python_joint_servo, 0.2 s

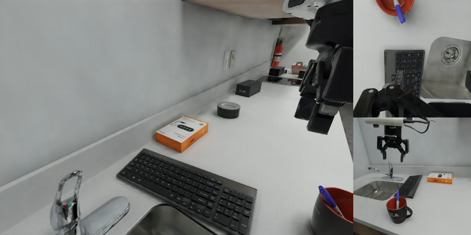R joints 4 -25 -7 -136 9 113 -15, 424 22 249, 2 21 -98, -17 97 20, 83. Camera 456 341 375, 52 -74 -43, -82 -57 0
arm.servo_j([0.075, -0.435, -0.118, -2.382, 0.161, 1.974, -0.255])
arm.gripper.move(0.083)

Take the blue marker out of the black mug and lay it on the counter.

arm.servo_j([0.065, -0.589, -0.234, -2.595, 0.134, 2.098, -0.555])
